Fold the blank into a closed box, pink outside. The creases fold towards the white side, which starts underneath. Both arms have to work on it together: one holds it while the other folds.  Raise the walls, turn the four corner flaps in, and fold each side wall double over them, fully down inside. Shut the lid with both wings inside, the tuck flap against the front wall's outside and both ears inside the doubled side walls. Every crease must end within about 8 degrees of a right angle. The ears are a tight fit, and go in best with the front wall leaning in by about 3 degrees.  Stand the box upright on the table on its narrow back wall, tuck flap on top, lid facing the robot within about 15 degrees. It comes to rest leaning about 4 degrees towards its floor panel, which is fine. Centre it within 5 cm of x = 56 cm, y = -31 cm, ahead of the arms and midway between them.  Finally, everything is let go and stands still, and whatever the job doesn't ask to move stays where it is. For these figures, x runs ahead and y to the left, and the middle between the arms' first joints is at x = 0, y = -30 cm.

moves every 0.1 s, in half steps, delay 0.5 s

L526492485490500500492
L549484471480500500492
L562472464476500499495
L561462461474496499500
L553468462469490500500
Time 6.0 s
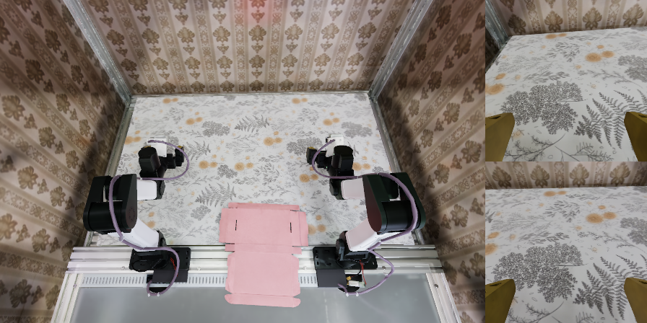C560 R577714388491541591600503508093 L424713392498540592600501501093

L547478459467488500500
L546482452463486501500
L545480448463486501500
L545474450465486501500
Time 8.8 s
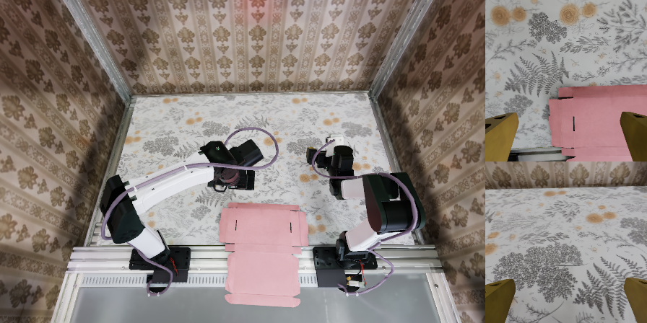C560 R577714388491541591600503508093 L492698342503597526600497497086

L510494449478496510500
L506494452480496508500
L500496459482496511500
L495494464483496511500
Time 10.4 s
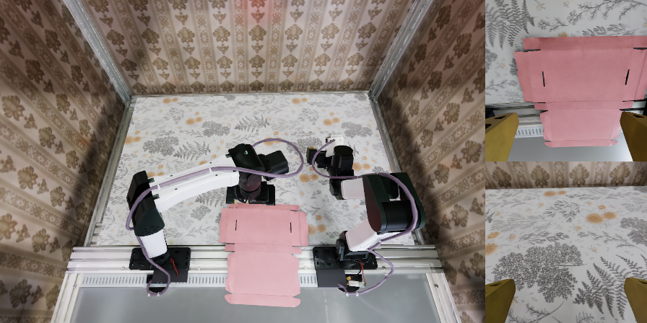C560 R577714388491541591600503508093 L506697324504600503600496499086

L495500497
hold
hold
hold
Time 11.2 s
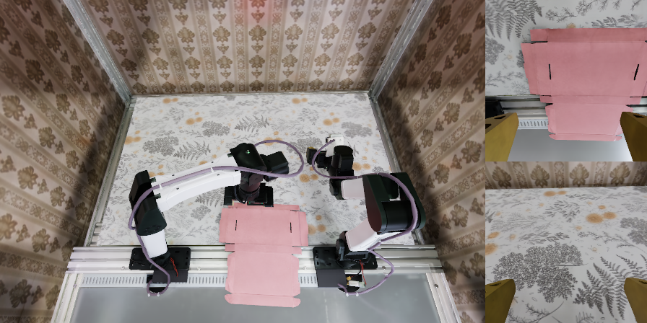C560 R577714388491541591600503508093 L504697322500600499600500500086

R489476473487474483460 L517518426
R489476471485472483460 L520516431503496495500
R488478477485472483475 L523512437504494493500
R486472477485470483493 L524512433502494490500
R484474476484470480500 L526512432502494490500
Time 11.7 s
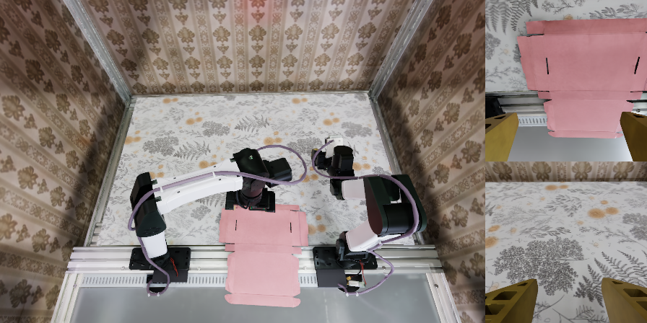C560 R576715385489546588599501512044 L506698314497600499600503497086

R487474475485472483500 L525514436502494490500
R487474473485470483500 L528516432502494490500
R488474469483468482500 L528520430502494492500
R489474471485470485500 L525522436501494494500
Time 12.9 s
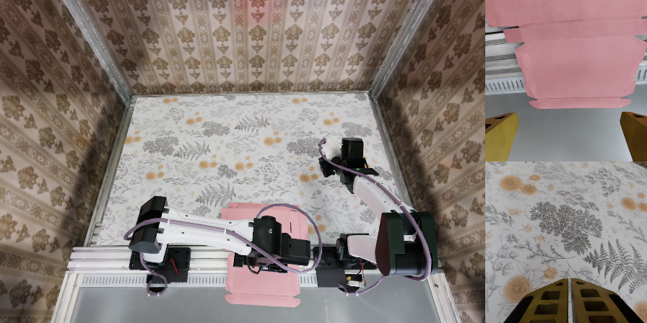C560 R571709374474570566586486549000 L512705278498600501600502494086

R483470464486470487500 L511538445501494496500
R478480457484468487500 L510540439499494496500
R478492447480466486500 L511540437499494496500
R479490453482470486500 L509536447499494496500
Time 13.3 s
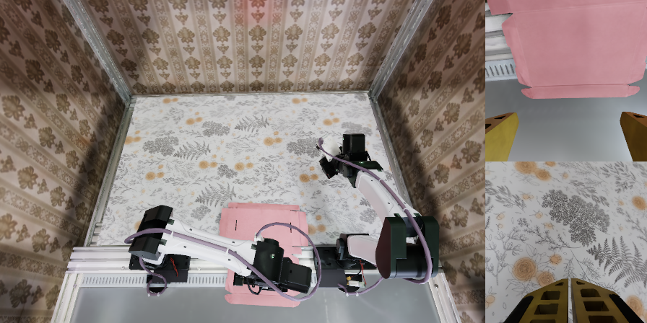C560 R570707370473578557579484559000 L512709268498600501600502495086

R479490451483468484500 L509544455499494496500
R480492447479466482500 L513546466499494494500
R482494439476462477500 L512554472499494496500
R486496436475462474500 L510562471
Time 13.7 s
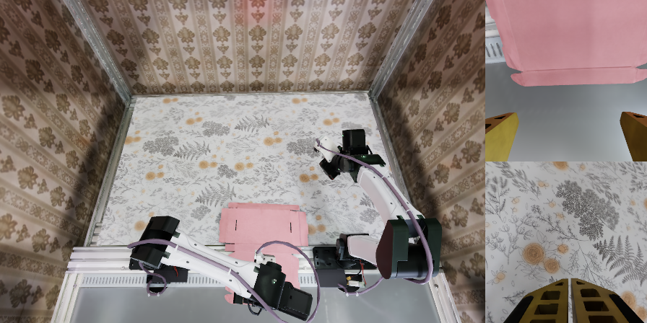C560 R568706365472584546569484571000 L512713258498600501600502496086

R489502433471462474500 L508562469
R490506431469462471500 L511560467
R492506429469462471500 L511544478
R492504429469462471500 L511530488
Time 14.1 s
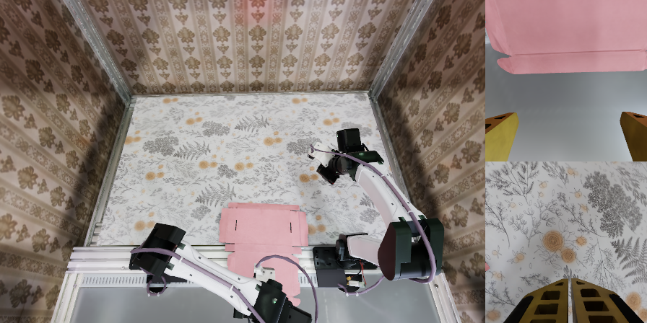C560 R563706358473590533553485583000 L512719251498600501600502497086

R497502432471464472500 L509520498
R500500439473468474500 L506516501
R503498445476474477500 L504516503
R506494458483482484500 L502516502
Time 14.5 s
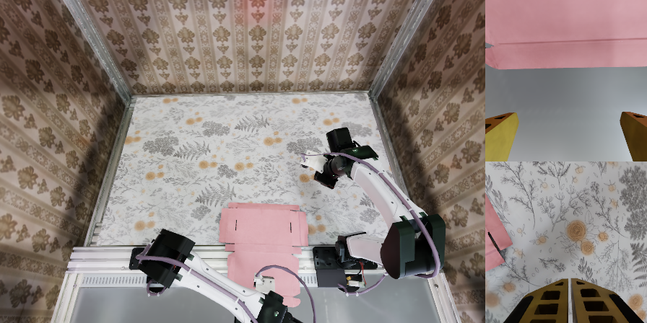C560 R559707351478595520537489592000 L512726247498600502600502497086

R507494465484486487500 L502512502
R507494467484486487500 L504506501
R503494466484484487500 L504504501
R503494466484484487500
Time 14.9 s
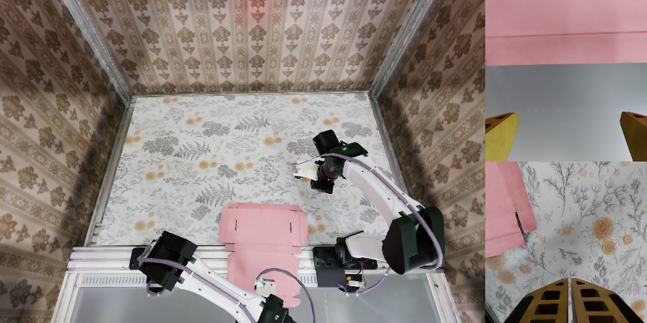C560 R557709343486599507521496598000 L512727246499600501600501497086

R503492464484484487500
R505492466484486487500
R508490473488490489500
R511490478489494492500
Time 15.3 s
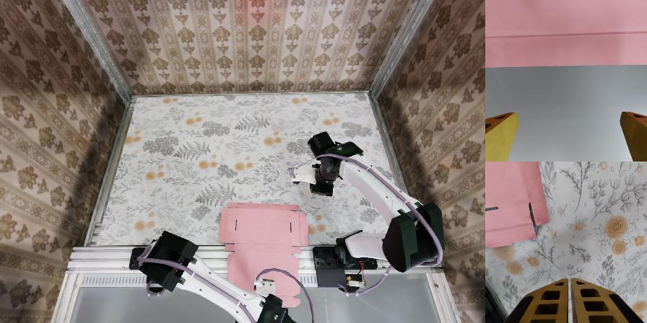C560 R556709340490600502515499599000 L513728246500600501600500498086

R510490482491496492500
R510490482491496492500
R509490484491496494500
R508492483491496494500
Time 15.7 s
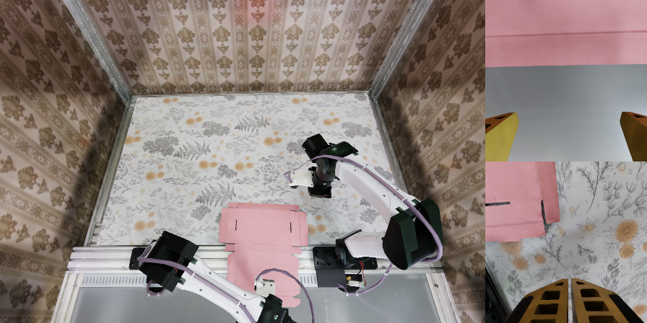C560 R555710337494600498509502600000 L513728246500600500600500498086

R507496485493498496500
R506500489495498497500
R503500495
hold
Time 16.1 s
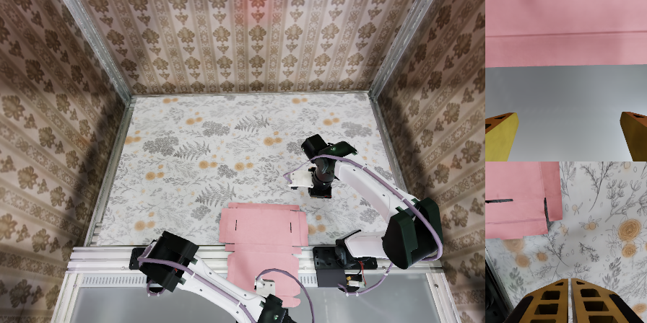C560 R555709337495600497508503600000 L513728246500600500600500498086

hold
hold
hold
L500514508
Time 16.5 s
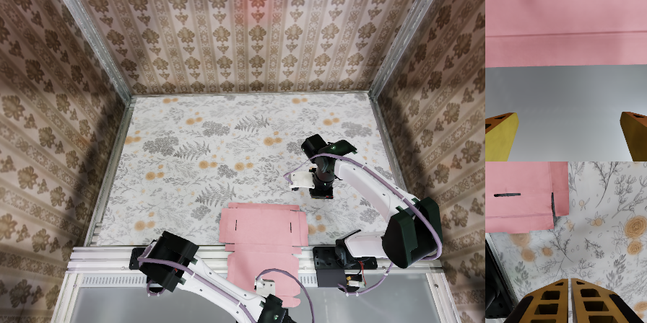C560 R556709335497600494507506600000 L513728246500600500600500498086

L503528513500498500500
L506526511
L516524511
L520520510497498493500
L520520510497498493500
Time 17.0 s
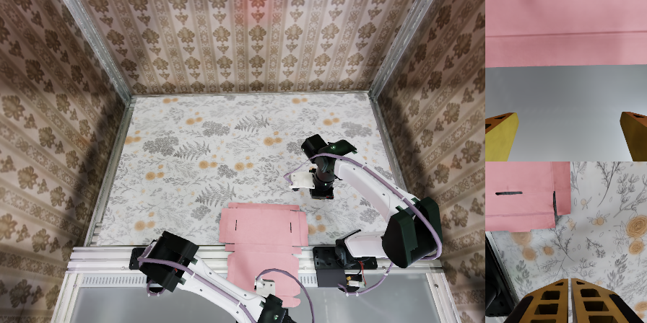C560 R556709335497600493507507600000 L512728246499600501600501498086

L516518509
L517514506
L516512501
L514510501
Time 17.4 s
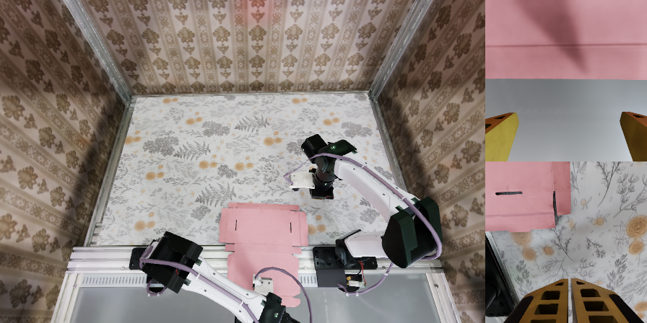C560 R556709335497600493507507600000 L511733248498600502600502500086

L512512500
L510512502
L512512502
L512512502
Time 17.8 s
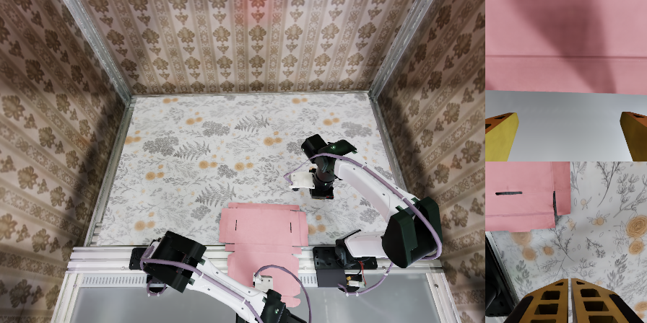C560 R556709335497600493507507600000 L512736249498600501600502501086

L512512502
L512512502
L512512502
L512512502
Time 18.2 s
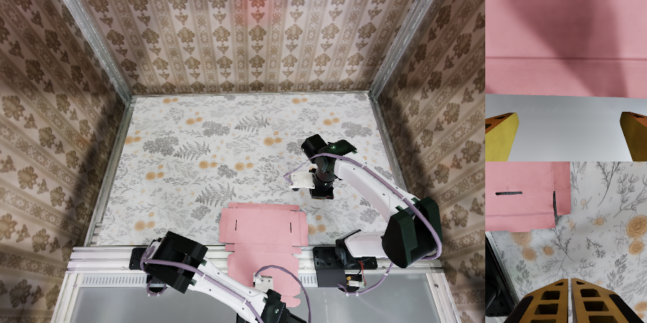C560 R556709335497600494507506600000 L512737249498600501600502501085

L512512502
L512512502
L512512502
L512512502
L512512502
L512512502
L512512502
L512512502
L512512502
L512512502
R501506504497516505536 L510504502
R502512509492530511536 L508498502
R502516511487542514523 L508498512
R500518512484550517500 L508500520
R494518511485552522500 L509500528
R492516511485552522500 L509500537
R490516510485554523500 L510500559
R490518508483554523500 L508498579
R490520508483554523500 L507498597507502497500
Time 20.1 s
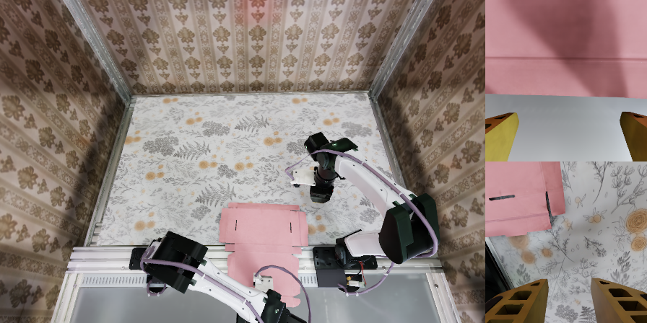C560 R558711337493599490520511597035 L512737249498600501600502501085

R491520506483554523500 L504498603509502498500
R491522504481554523500 L502498602511504498500
R491524502479554522500 L502498602511506498500
R492526498479554524500 L499498604513506498500
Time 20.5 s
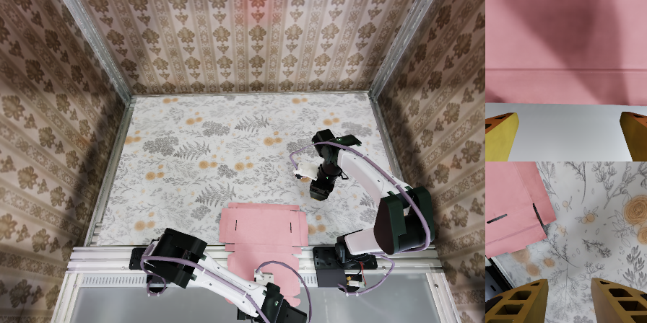C560 R559713341481597488545520587035 L513737255499600496600501501085

R500500500500500500500 L500500500500500500500
R500500500500500500500 L500500500
L500500490
L499500494
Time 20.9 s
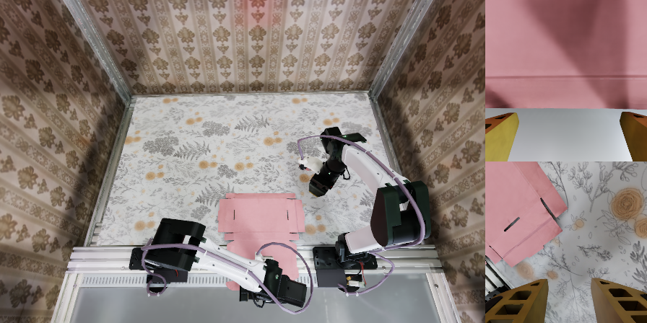C560 R560715345470595489562528573035 L515737266499600494600501502085

R499500496 L499500494
R499500496 L499500494
R501504494495512505500 L500498492502502500500
R501510494490524510500 L498496491506502499500
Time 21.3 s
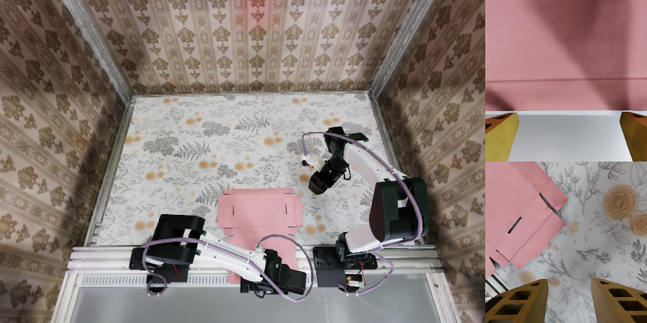C560 R560716346469595489564529571035 L515737268500600495600500503085

R502514492487534514500 L498494491508504500500
R498518489484540517500 L497494495512502500500
R495524485482542519500 L501494516510500500500
R491526484480542520500 L501494535508498500500
R491526486481544523500 L503494547508498502500
R491524486481544523500 L501494557508500502500
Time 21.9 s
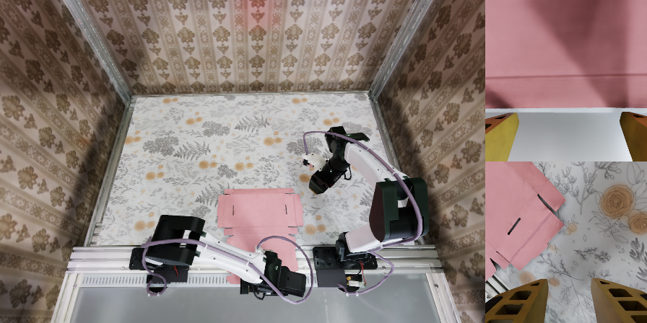C560 R562716346467594491568530566035 L514737266500600496600500502085

R491524486481544523500 L501494567508500502500
R490522488481544523500 L499494567508502502500
R490522490481544523500 L495494562508504502500
R490522488481544523500 L493494564508504502500
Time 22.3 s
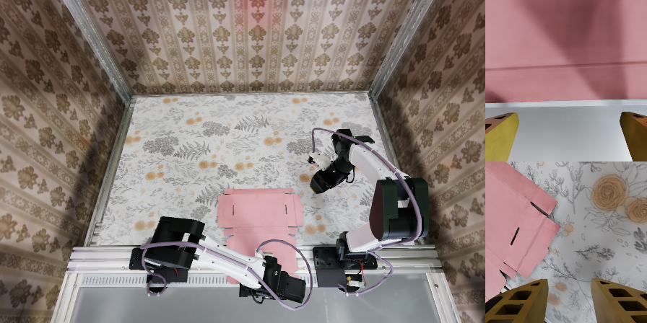C560 R563719346458590493578540548035 L515737267500600497600500502085

R490522488481544523500 L492494568510502500500
R490522488481544523500 L492494570510502500500
R490520490483544523500 L492494572510502500500
R489518492483544523500 L491494574512502500500
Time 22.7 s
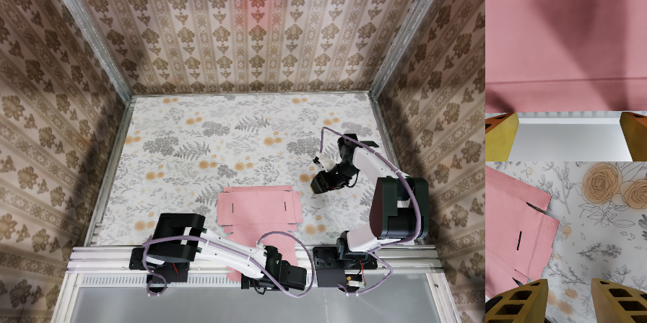C560 R564721345451587496582548532035 L516737272500600496600500502085

R489512492486532520500 L491494576512502500500
R489506494491522514500 L491494574512502500500
R489504494494512511500 L490494571512502500500
R489506492494508511500 L491494565512502500500
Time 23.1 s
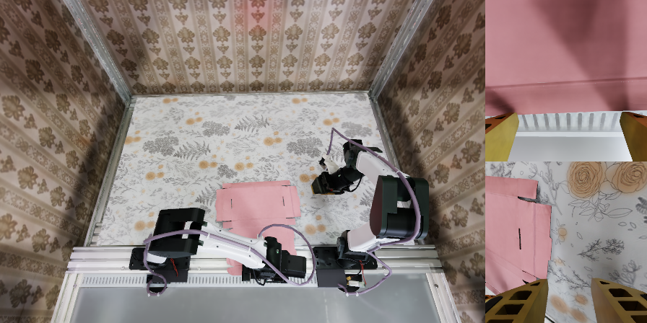C560 R564724344444583500583555512035 L516737278500600495600500502085

R490506488494506509500 L490494559512502500500
R490506488494506509500 L490492547512502500500
R492504488494506507500 L494490540510504500500
R495502493497504505500 L494490542510502500500
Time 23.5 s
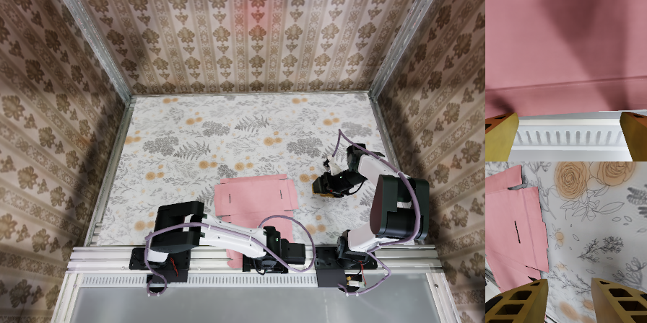C560 R564725344441581504581559501035 L516737284500600495600500502085

L494490548510502500500
L496490552510500500500
L494490550510498500500
L495490546510498500500
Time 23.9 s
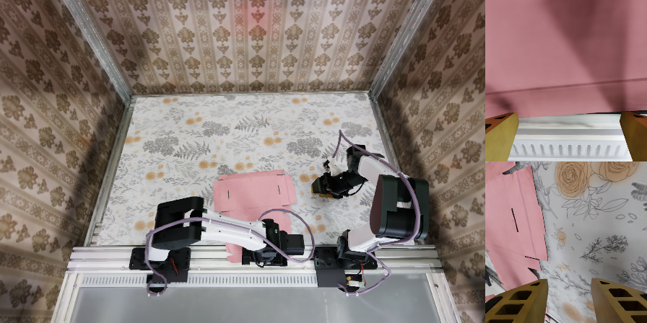C560 R564726343439579504579561498035 L516738288500600496600500502085

L494492540512498500500
L494492538512498500500
L495490536512498500500
L495490534512498500500
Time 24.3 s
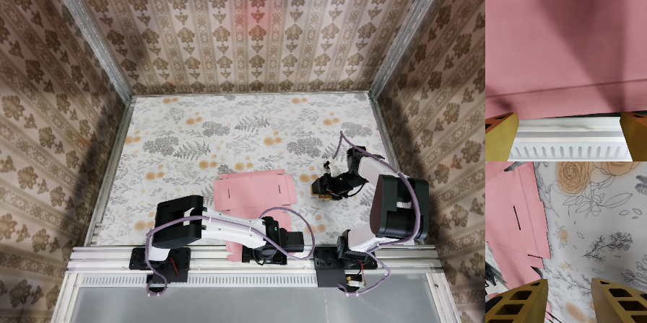C560 R563726343438578504578562497035 L516738290500600494600500500085

L496492532512498500500
L495492525510498502500
L496492511
L498492500
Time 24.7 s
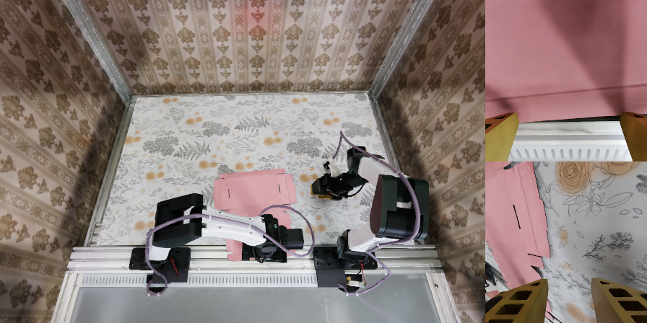C560 R563726343438578504578563497035 L516738291500600494600500501085

L499492496
L499492496
L499492494
L501492494
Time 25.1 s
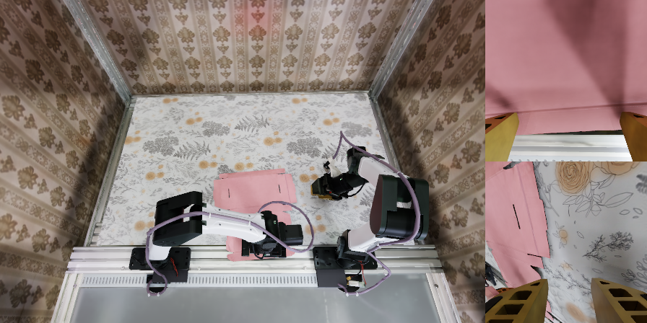C560 R563726343438578504578563497035 L516737296500600500600500502085

L504494493
L507494493
L509494494497502495500
L511496494497502493500
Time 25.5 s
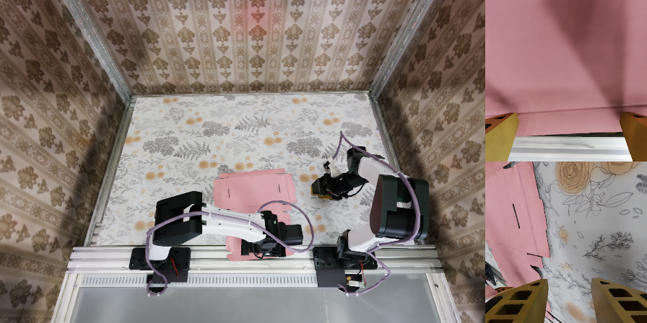C560 R563726343438578504578563497035 L515737296499600501600501502085

L511496494497502493500
L511496494497502493500
L511496494497500493500
L509498496
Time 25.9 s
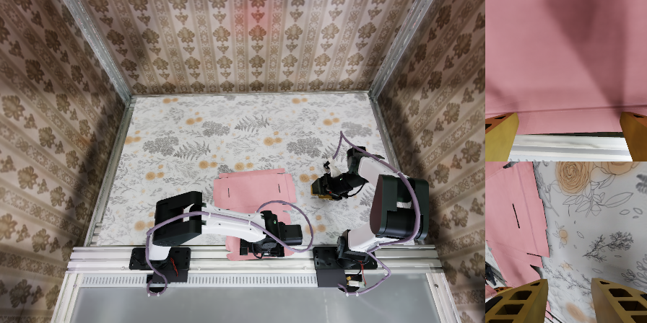C560 R563726343438578504578563497035 L514737296497600501600503502085

L509500496
L509502496
L507504495
L505504497
hold
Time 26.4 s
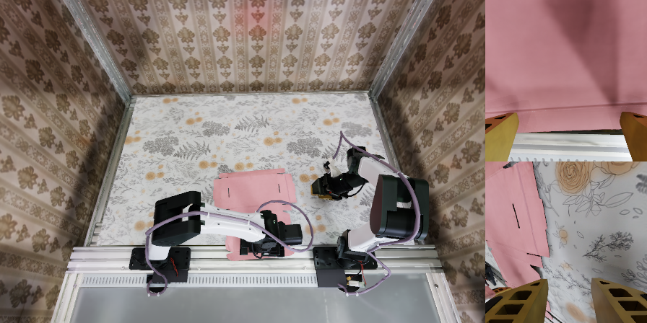C560 R563726343438578504578563497035 L514736296498600501600502502085

hold
L498502500
L496504501
L496502501
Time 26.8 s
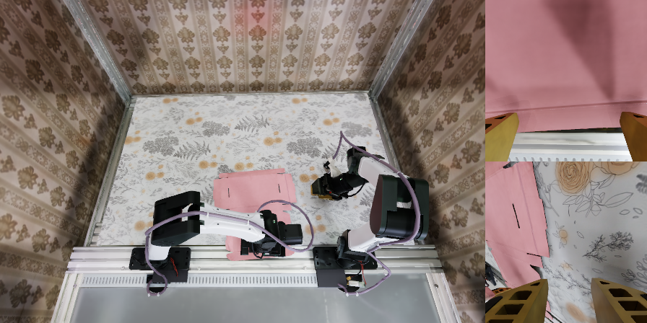C560 R563726343438578504578563497035 L515736296500600501600500502085

R482504498500494500500 L496502499
R462508494502490502500 L496502499
R448512494503486505500 L496502499
R442514496503486507500 L496502501
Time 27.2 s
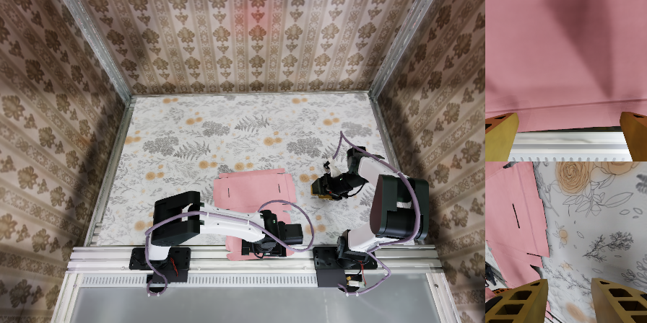C560 R563726343438578504578563497035 L516736296501600500600499502085

R456506505505492507500 L496502501
R460504508505494507500 L496502501
R462504507502494509500 L496502499
R461506502502494509500 L496502499
R465506503500494508500 L496502499
R469506502500496508500
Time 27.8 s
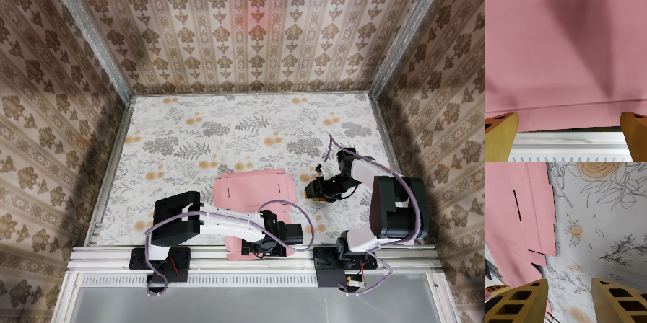C560 R556728341437578499578563503035 L516736296501600500600499502085

R473506503500498508500
R477508503501498506500
R477510503
R476512505
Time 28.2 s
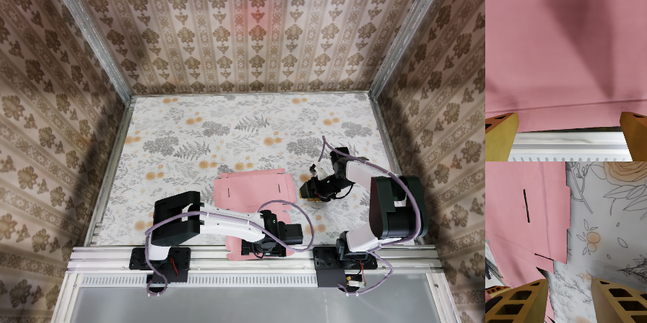C560 R552729341436577498577563507035 L516736296500600500600500502085

R481510504
R485506503
R487502503
R487502503
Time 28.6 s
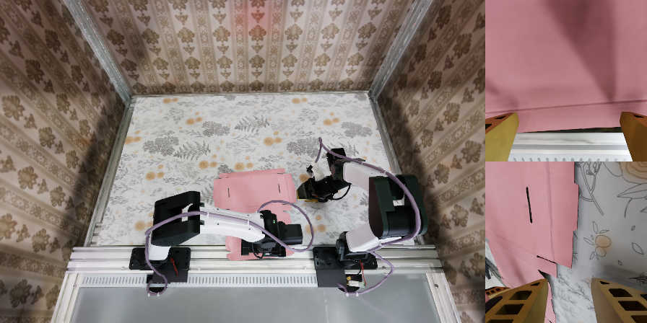C560 R550730341436577498576564508035 L515736296500600500600500502085

R487502502
R487502502
R488500500
R492500500
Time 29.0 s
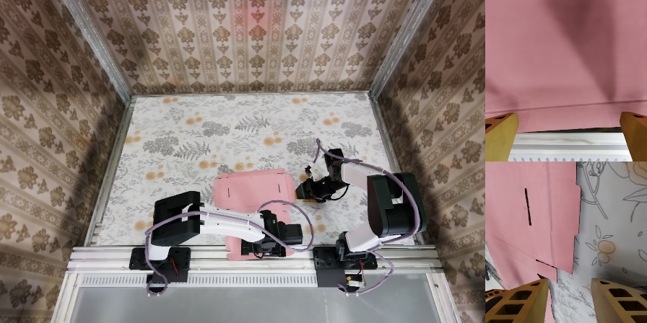C560 R549731341436577498576564508035 L515736296500600500600500502085

R496498501
hold
hold
hold
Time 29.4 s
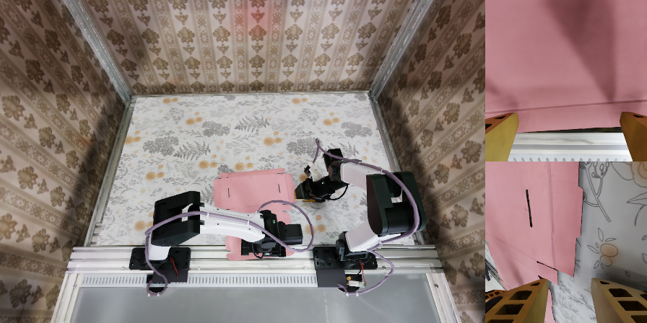C560 R548732341435576498575565508035 L515736296500600500600500502085

R502492492505486495464 L500486500
R502484482510472490464 L500472500
R503478476515458485486 L500458500
R509470475520452482500 L504446501
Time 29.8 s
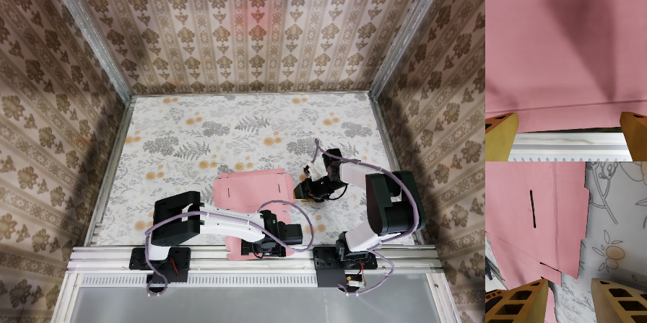C560 R548731341434575498575566508035 L515736296500600500600500502085

R514462480525448479500 L488448508501498496460
R516458481527446479500 L466460516501496496460
R517460477525446477500 L443474521501494496460
R519462475523446476500 L427488526500492500460
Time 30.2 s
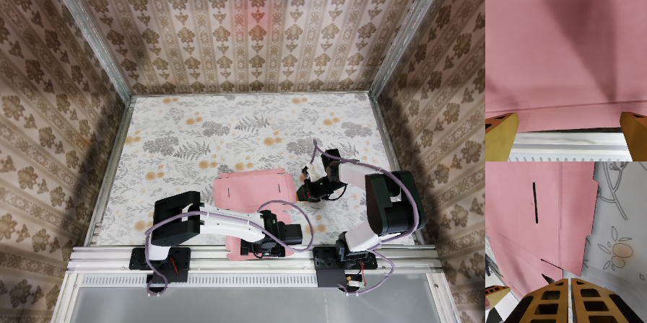C560 R546731338435576493575565515000 L514736296498600500600502502085

R518474471523446476500 L431492527500492500464
R516484471523448476500 L442492525501494496485
R515492468525448477500 L446492526501494494500
R514496470525450479500 L446492526502494492500
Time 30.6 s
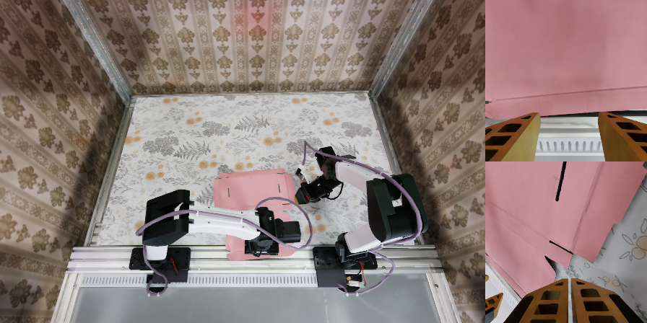C560 R545727336443581486572557539000 L510730297500600500600500503037

R516500471525450479500 L450492527502496492500
R519504467523452476500 L452494527502496490500
R519506465521452476500 L460502529502500492500
R521506468523452476500 L464512527502502492500
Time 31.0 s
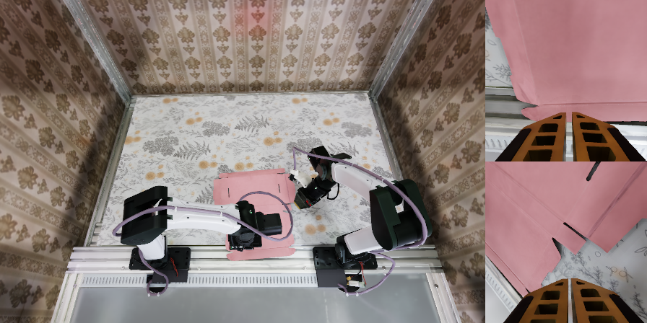C560 R544725331455587481562546564000 L495729301498600500599502510000

R520506471523452476500 L470520529502504492500
R520506473523452476500 L472524529504506493500
R519504475525454477500 L491518523504506491500
R519504477525454479500 L509514516504508491500
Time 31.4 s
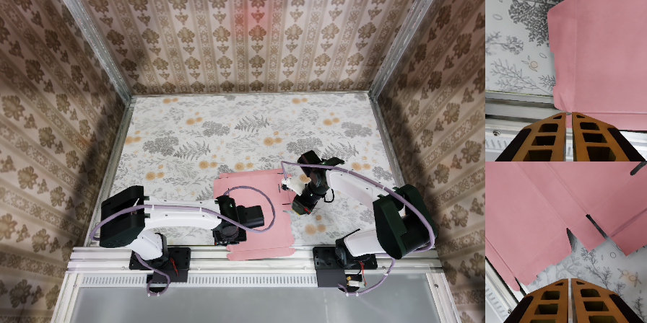C560 R542726326465592480549536579000 L485728304499600500599501515000

R520504480527454479500 L520512512504506491500
R518504483527454479500 L520514510504506491500
R517504487529456479500 L516512509502504492500
R516502493526460483500 L514508509501504494500
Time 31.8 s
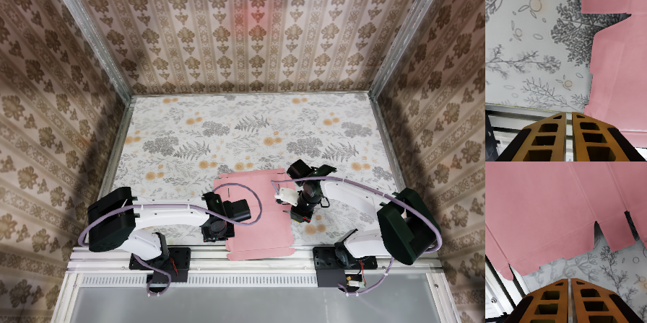C560 R541727320477595481531526592000 L477732307498600499599502516000

R515498499526468485500 L514506509501502494500
R514502511520480490500 L515506507
R513506515518488493500 L513506507
R512504519515494497500 L513504507
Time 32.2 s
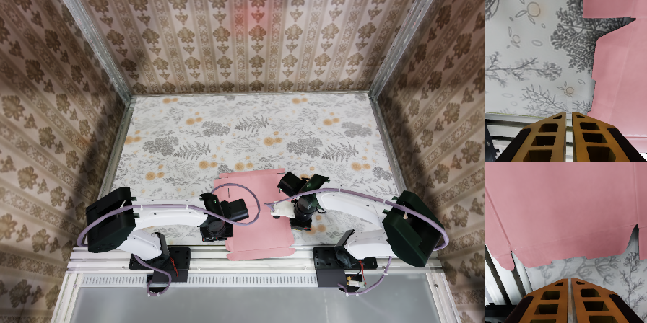C560 R540729313489598485509517598000 L478734307500600500599500514000

R509504518513494497500 L509504506
R506506520513496498500 L505504503
R506506520513496498500 L504504501
R509504518511496496500
